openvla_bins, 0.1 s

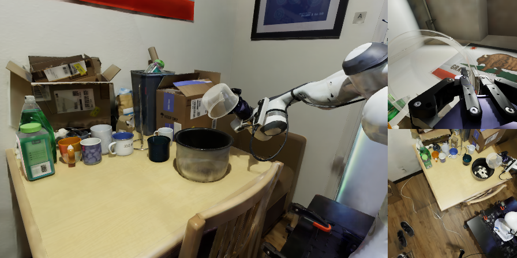R 121 -157 847, -66 -54 -51, 37 -83 41, 8. Camera 456, 6 -94 -33

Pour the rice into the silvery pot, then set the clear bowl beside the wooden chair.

128 128 128 128 129 128 0
